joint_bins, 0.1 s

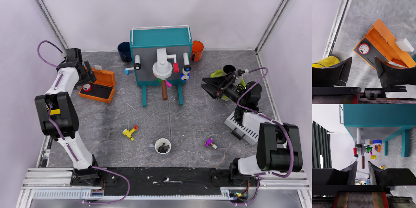R joints -5 82 31 50 -50 89, 350 -177 228, 70 72 0, 0 1 -100, 37. L joints 9 107 83 -35 -12 -17, 435 398 105, 47 28 -84, 49 -87 -2, 74. Camera -162 11 952, 49 3 -87, 1 -100 -2

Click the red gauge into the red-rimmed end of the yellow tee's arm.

128 128 128 128 128 128 113 128 127 127 128 128 128 224
